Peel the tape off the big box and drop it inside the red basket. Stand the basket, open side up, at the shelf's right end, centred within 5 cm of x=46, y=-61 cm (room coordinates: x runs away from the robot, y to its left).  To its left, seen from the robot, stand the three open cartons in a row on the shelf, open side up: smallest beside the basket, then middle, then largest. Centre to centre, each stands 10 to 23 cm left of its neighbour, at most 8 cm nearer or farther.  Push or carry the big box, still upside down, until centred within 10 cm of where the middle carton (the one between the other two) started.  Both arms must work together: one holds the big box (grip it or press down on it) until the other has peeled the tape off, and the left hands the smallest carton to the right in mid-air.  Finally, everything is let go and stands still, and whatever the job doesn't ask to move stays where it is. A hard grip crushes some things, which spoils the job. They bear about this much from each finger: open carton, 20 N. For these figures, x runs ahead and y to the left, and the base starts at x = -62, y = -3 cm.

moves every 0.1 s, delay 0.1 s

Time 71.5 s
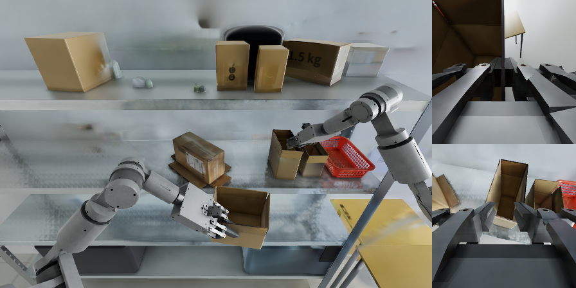C533 R574618419486574566597497524033e632602329 L512640340570572503482521404003e403628310 E500534

R436487446504460497500e506501497
R441485441505461497500e506501497
R451486443506466498500e505501498
R464488453505473499500e504501498
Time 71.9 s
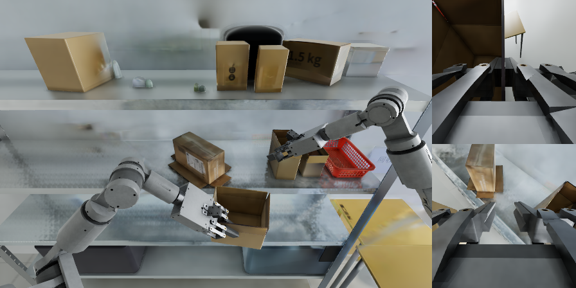C533 R548612397455572553568489573033e635603328 L512640340570572503482521404003e403628310 E500534

R480493470503484500500e503500499
R493497489501494500500e501500499
R499500498
hold
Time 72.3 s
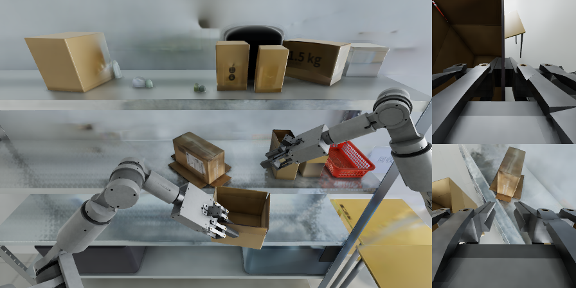C533 R540610386445570545551485585033e636603327 L512640340570572503482521404003e403628310 E500534

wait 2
R493504485501493499500e501502498
R479515451502479496500e502506495
R471522425502469494500e502509493
R479518436502474495500e501507495
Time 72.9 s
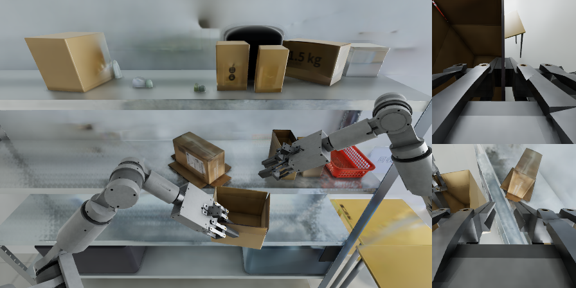C533 R535613374440571535532481593033e637604326 L512640340570572503482521404003e403628310 E500534

R492508471500489498500e501503497
R498502495
hold
hold
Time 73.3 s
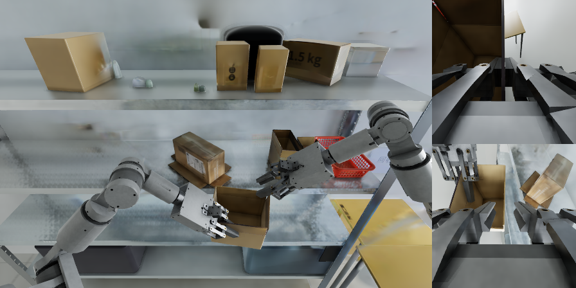C533 R531617362437573525516480597033e636607324 L512640340570572503482521404003e403628310 E500534

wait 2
R487515506500500501500e494510495
R464548517500501502500e482527486
R460559517e479530483
R479533506e488516491
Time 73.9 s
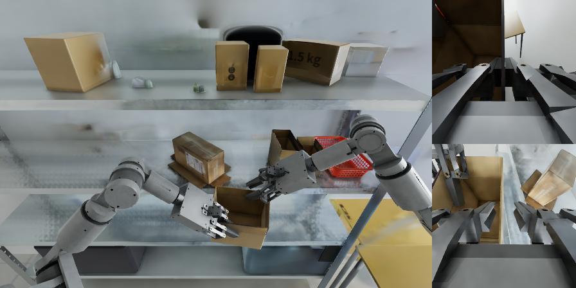C533 R522629366436572526517480597033e633611322 L512640340570572503482521404003e403628310 E500534

R495507500
hold
hold
hold
R500500500500500500473
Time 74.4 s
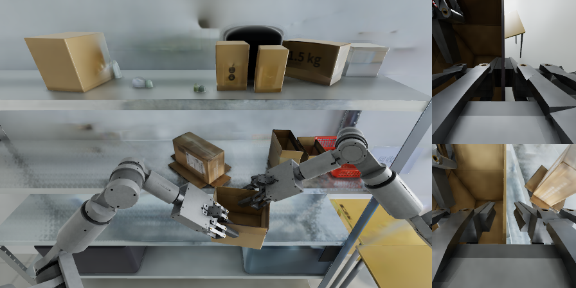C533 R519634367436572525517481597033e630615320 L512640340570572503482521404003e403628310 E500534

R500500500500500500473
R500500500500500500483
hold
hold
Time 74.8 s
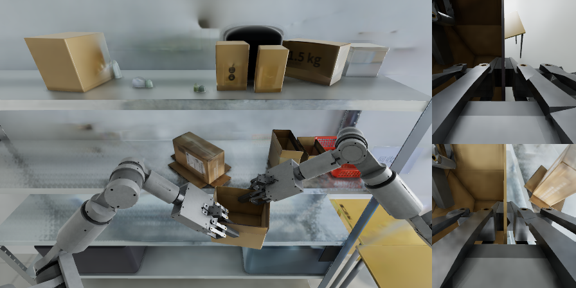C533 R519634367436572526517481597002e630615320 L512640340570571503483520404003e403628310 E500534

hold
L500500500500500500540
L500500500500500500540
L500500500500500500539
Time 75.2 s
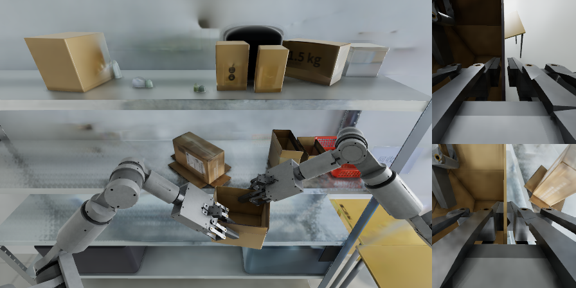C533 R519634367436572526517481597003e630615320 L512640340570571503483521404022e403627310 E500534

L500499500500500500520e494496506
L500499500500500500508e494496506
hold
hold
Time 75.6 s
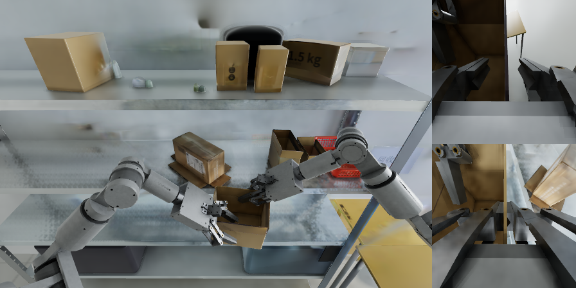C533 R519634367436572526517481597003e630615320 L512640340570572503483521404050e401627311 E500534

hold
hold
L491488500e496496506
L472464498e490489517
L457449496e485483524
